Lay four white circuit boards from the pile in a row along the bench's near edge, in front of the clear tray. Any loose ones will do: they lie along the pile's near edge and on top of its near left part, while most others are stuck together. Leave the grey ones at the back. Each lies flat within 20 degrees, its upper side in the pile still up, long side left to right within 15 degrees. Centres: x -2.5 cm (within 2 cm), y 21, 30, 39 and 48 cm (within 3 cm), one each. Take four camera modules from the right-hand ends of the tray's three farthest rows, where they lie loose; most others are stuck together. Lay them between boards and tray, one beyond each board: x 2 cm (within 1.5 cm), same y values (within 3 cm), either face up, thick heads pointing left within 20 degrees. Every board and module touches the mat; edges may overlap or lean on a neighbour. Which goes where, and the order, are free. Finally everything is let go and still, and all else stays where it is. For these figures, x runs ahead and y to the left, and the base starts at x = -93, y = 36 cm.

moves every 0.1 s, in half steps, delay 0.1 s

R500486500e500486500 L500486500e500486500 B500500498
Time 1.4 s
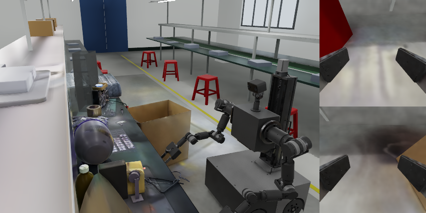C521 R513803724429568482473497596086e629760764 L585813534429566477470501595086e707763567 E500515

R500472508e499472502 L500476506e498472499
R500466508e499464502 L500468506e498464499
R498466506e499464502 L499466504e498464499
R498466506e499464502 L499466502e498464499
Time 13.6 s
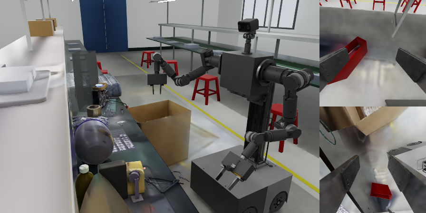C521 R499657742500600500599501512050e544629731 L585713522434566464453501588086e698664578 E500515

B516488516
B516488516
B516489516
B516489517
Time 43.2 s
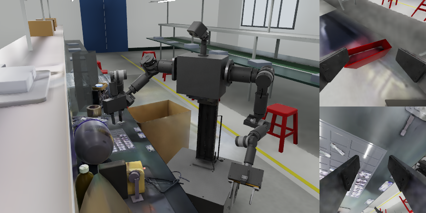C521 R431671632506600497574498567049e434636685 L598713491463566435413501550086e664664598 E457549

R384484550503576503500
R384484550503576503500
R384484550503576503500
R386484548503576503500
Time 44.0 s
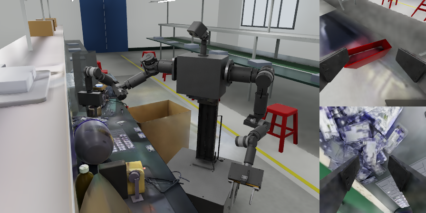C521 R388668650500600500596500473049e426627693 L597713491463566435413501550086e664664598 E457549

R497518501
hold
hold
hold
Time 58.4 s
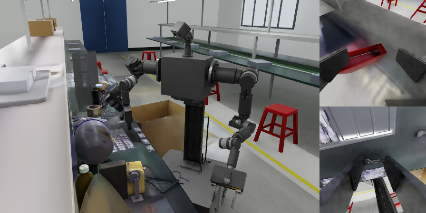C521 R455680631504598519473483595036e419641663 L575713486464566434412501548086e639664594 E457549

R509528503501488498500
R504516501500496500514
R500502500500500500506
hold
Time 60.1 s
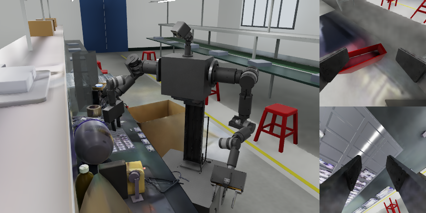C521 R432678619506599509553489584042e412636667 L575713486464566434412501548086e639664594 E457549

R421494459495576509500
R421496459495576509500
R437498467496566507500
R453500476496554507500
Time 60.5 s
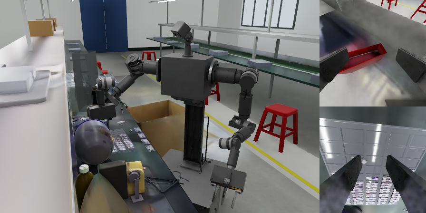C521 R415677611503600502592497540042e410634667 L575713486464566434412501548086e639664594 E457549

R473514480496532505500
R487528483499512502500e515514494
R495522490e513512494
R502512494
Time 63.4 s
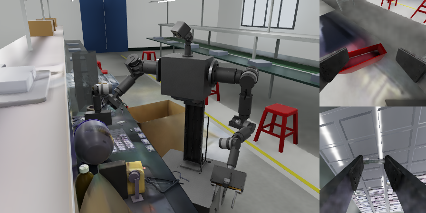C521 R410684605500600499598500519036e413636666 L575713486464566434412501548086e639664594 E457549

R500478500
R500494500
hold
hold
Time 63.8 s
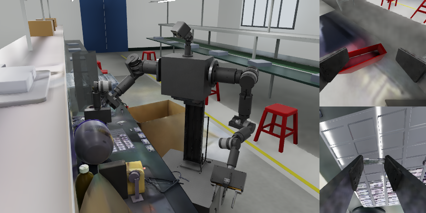C521 R410680605500600499598501519036e412635665 L575713486464566434412501548086e639664594 E457549

R513500500500488500500
R525500502500478500500
R547500505500460500500
R563498506500444500500
R575498508502434501500
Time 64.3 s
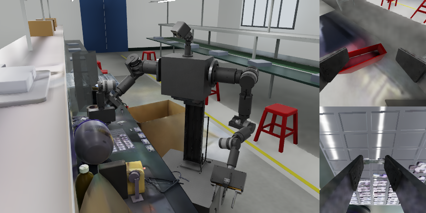C521 R418680605500600498591501542036e413636664 L575713486464566434412501548086e639664594 E457549

R585498509502426501500
R588500508501424498500
R588500508501422498500
R588498508500422500500e531514477
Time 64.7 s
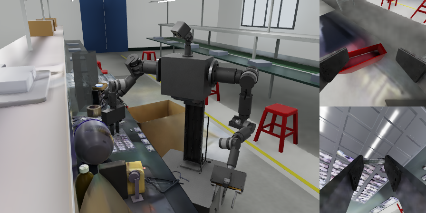C521 R436680607500600499553500585036e417637662 L575713486464566434412501548086e639664594 E457549

R586498507500424500500e537516472
R586498507500426500500
R583498509500426500500
R565506507500440500500
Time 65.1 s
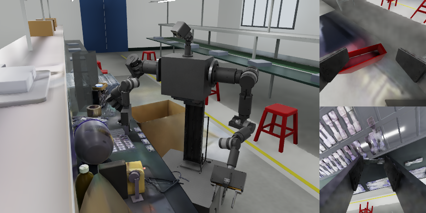C521 R457680610500600500488500599036e423639656 L575713486464566434412501548086e639664594 E457549

R547514505500458500500
R525524502500476500500e517516506
R508530501500490500500e513520517
R502518501500498500514
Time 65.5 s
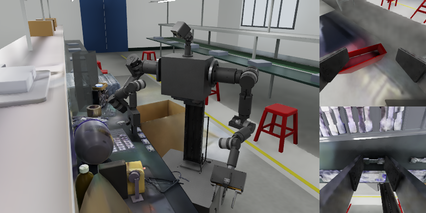C521 R464684610500600500467500595036e426640654 L575713486464566434412501548086e639664594 E457549

R500504500500500500506
hold
hold
hold
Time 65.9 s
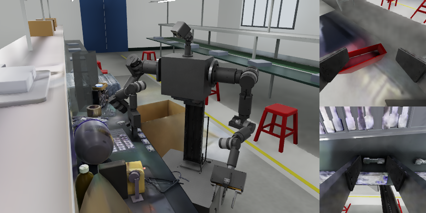C521 R464685610500600500467501595042e427641655 L575713486464566434412501548086e639664594 E457549

hold
R500482500500504500500
R500466500500506500500
R474466489500522500500
R450470479500540500500
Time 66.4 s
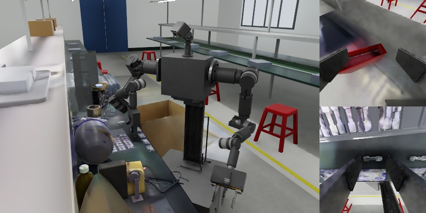C521 R463681610500600500473500596042e427640654 L575713486464566434412501548086e639664594 E457549

R422482468500558500500
R397492460498570499500
R390494457500572500500
R392496458500574500500e487486496
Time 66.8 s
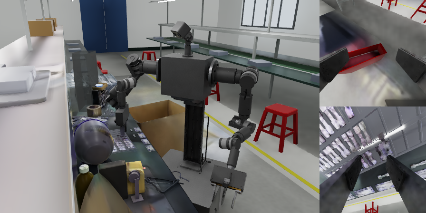C521 R445678603501600500518500598042e422637654 L575713486464566434412501548086e639664594 E457549

R392496456500574500500e493486489
R392496456500574500500
R394494457499572502500
R394494458500572500500
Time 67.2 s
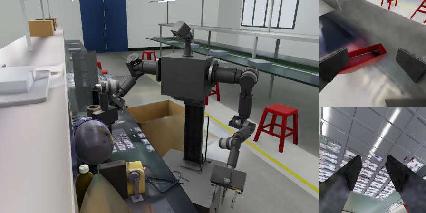C521 R418677592500600500574500567042e419631651 L575713486464566434412501548086e639664594 E457549

R415496465500562500500
R437500473500550500500
R465512478498528499500
R486526485500512500500e517504487
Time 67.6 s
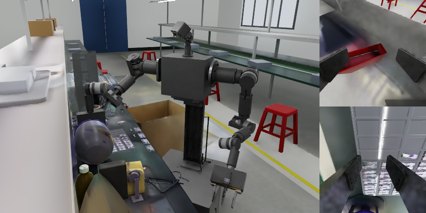C521 R403678585500600499594500534042e418626646 L575713486464566434412501548086e639664594 E457549

R497522491e518510489
R502512494
R501508496
R501508498
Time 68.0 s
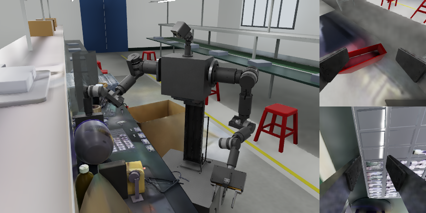C521 R403681583500600499595500532042e420626645 L575713486464566434412501548086e639664594 E457549

hold
hold
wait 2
R496488501
R491476503500502500500
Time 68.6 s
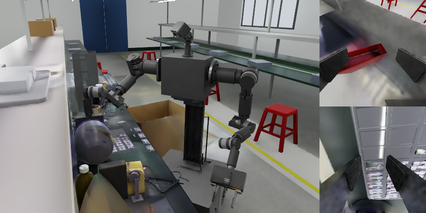C521 R403682584501600500595499533042e420626645 L575713486464566434412501548086e639664594 E457549

R490486499499504502500
R493500496
R499508497
R501510498
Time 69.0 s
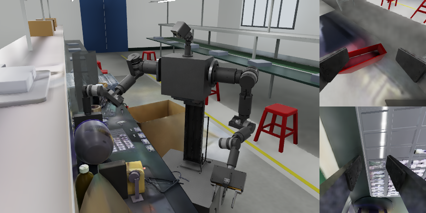C521 R401680583500600499595500531042e419625644 L575713486464566434412501548086e639664594 E457549

R501508496
R501506496
R501504498
hold
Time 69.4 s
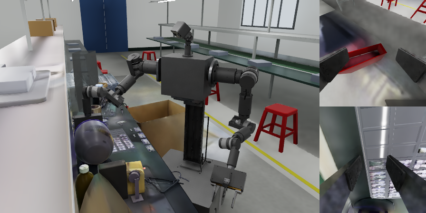C521 R401682582500600499595500531042e420626644 L575713486464566434412501548086e639664594 E457549

hold
hold
R506494506500498500500
R513488513500492500500
R508496507
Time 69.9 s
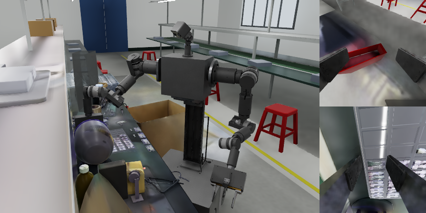C521 R402681583499600499594501533042e420626645 L575713486464566434412501548086e639664594 E457549

R502504501
R501504498
R501506498
hold
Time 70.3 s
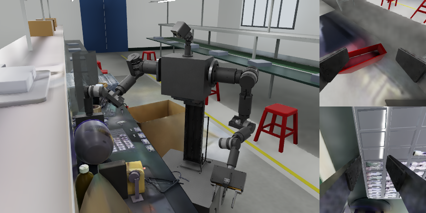C521 R403682584500600499594501534042e420627645 L575713486464566434412501548086e639664594 E457549

hold
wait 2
R501506498
R502512494
R502510494
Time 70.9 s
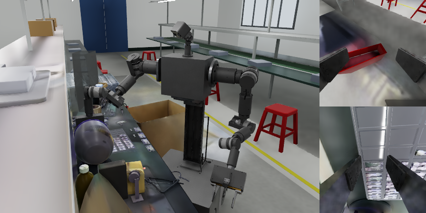C521 R403683583500600499594500534042e420627645 L575713486464566434412501548086e639664594 E457549

R501508496
R501508498
R501506498
R501504498
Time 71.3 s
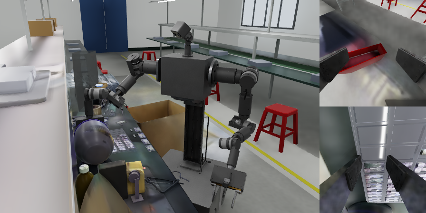C521 R403685582500600499594500534042e421627645 L575713486464566434412501548086e639664594 E457549

hold
R500502500501500498487
R500500500501500498487
R500500500500502500494
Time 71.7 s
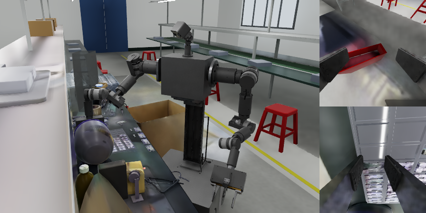C521 R403685582500600499594500534035e421627645 L575713486464566434412501548086e639664594 E457549

R500500500500502500494
R500494500500500500494
R500490500500500500504e508504496
R499478502e506500494
R500466500
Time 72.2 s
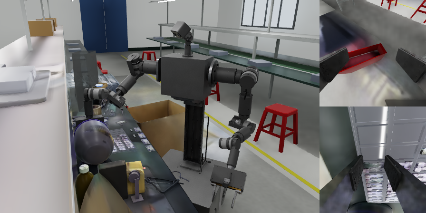C521 R404683583501600500594499534035e421627644 L575713486464566434412501548086e639664594 E457549

R498478499
R500494500
hold
hold
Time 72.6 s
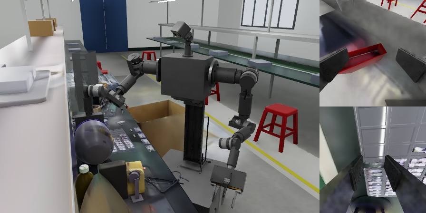C521 R403680582500600500594500534035e421627643 L575713486464566434412501548086e639664594 E457549

hold
R518500502500486500500
R539500502500474500500
R570500506500456500500
R596498509500438500500
R614500511500426500500
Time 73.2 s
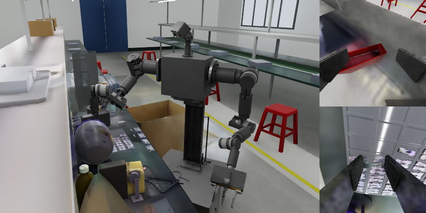C521 R417680584500600499578500563035e425631644 L575713486464566434412501548086e639664594 E457549

R625500510500418500500
R627500511500418500500e551528492
R627500511500418500500e554524489
R629500511500418500500
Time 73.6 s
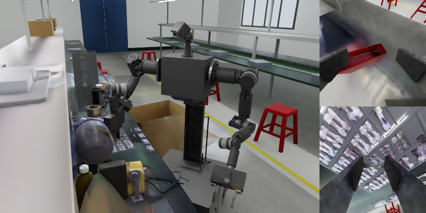C521 R445680586500600499524501597035e434636643 L575713486464566434412501548086e639664594 E457549

R627498511500418500500
R599504507500434500500
R571510507500450500500
R539524504500472500500
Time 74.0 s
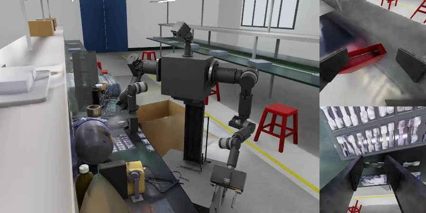C521 R465680588500600499477501597035e441638641 L575713486464566434412501548086e639664594 E457549

R515534501500490500500
R502520501500496500514
R500504500500498500506e485494499
Re486492497
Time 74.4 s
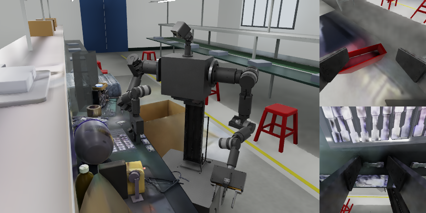C521 R469685588500600500467501594044e443639642 L575713486464566434412501548086e639664594 E457549

hold
hold
hold
R499480502500504500500
R497460501500508500500
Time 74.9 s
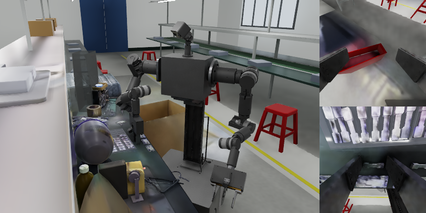C521 R469685588500600500468500595042e441638641 L575713486464566434412501548086e639664594 E457549

R460464495500530500500
R423474491500550500500
R391486491500566500500
R373494489500576500500
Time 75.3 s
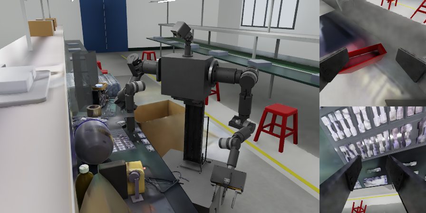C521 R458678587500600499496501600042e437636641 L575713486464566434412501548086e639664594 E457549

R365496489500578500500
R365494489500578500500
R365494489500578500500
R367494489500580500500
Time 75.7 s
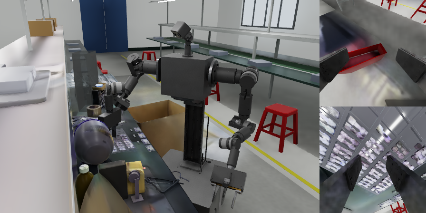C521 R428677585500600500554500584042e428632643 L575713486464566434412501548086e639664594 E457549

R387496490498570499500e479474493
R408498491498560499500e489476490
R446512491500536500500
R476526490500514500500
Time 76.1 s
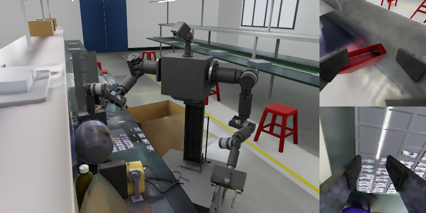C521 R406678583500600499588500548042e423627642 L575713486464566434412501548086e639664594 E457549

R492520491
R500512494
R499508496
R501506498
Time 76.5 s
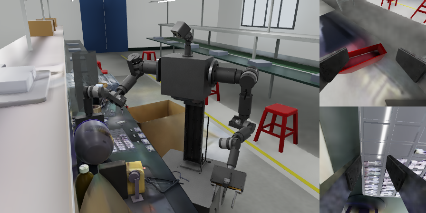C521 R404681581501600499590500544042e423627642 L575713486464566434412501548086e639664594 E457549

hold
hold
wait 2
R497504495
R494510492
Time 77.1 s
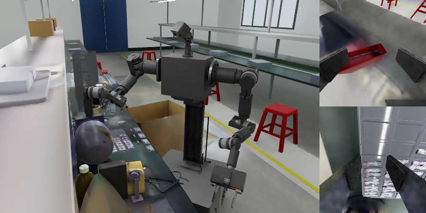C521 R404683580501600499590500544042e423627642 L575713486464566434412501548086e639664594 E457549

R498510493
R501508496
R501508498
R501506498
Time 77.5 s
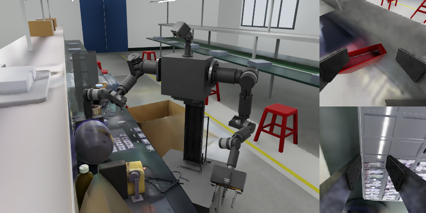C521 R403685579501600499590500544042e424627641 L575713486464566434412501548086e639664594 E457549

R501504498
hold
R500500500499500502487
R500500500499500502487
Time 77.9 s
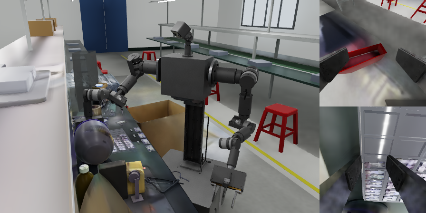C521 R403685579500600499590501544036e424627641 L575713486464566434412501548086e639664594 E457549

R502500501500500500494
R501500498500500500494
R500500500500500500494
R500498500500500500504
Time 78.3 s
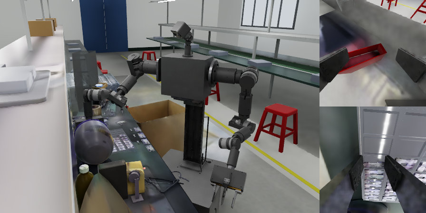C521 R403685579500600499590500544036e424627641 L575713486464566434412501548086e639664594 E457549

hold
R500494500
R500490500
R500478500
R500466500
R500478500
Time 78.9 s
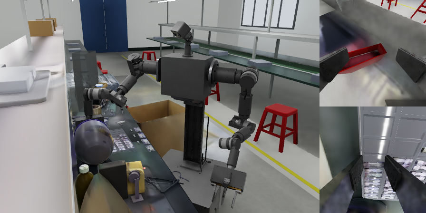C521 R404681579500600500590500545036e424626641 L575713486464566434412501548086e639664594 E457549

R500494500
hold
hold
R516500497500490500500
R534500494500480500500
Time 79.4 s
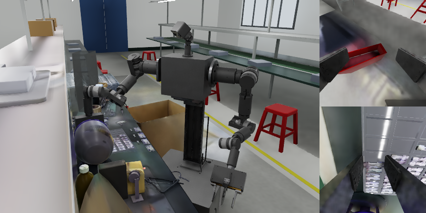C521 R404680579500600499589501546036e424625640 L575713486464566434412501548086e639664594 E457549

R563498489500466500500
R583498485500456500500
R602500483500444500500
R618500480499436502500
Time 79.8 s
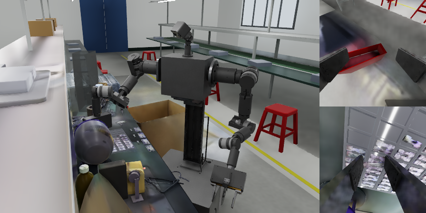C521 R419680576500600499572501569036e429628639 L575713486464566434412501548086e639664594 E457549

R623498478499434502500
R623498480500434500500
R623498480498434499500
R625498478498434499500
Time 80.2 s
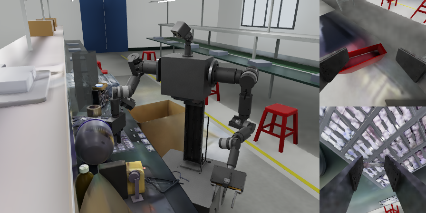C521 R448680572500600498523502597036e441629634 L575713486464566434412501548086e639664594 E457549

R620498481500436500500
R616498480500438500500
R590506483497452501500
R567514488497462501500
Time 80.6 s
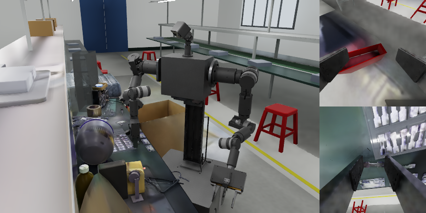C521 R473680568500600497477503597036e451628630 L575713486464566434412501548086e639664594 E457549

R534522494500478500500
R509528499500492500500
R500518500500498500514e485494499
R500504500500500500506e482486496
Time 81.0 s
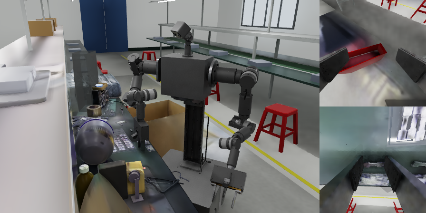C521 R477685567501600497467503594040e454628629 L575713486464566434412501548086e639664594 E457549

hold
hold
hold
hold
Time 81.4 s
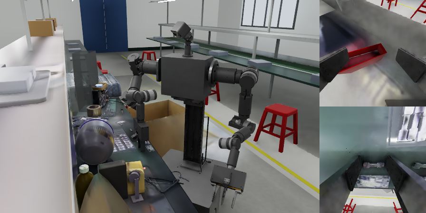C521 R477685567500600497467503594042e452626629 L575713486464566434412501548086e639664594 E457549

R500480500
R500462500
R504438514502500501506
R510418528502500501506
R520424555
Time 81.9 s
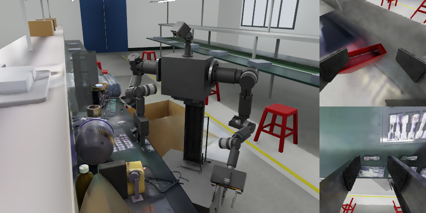C521 R477675569500600498467502594047e451624627 L575713486464566434412501548086e639664594 E457549

R527436578502500501500
R526446580e494506504
R524450573e493498502
R516464552503498499500
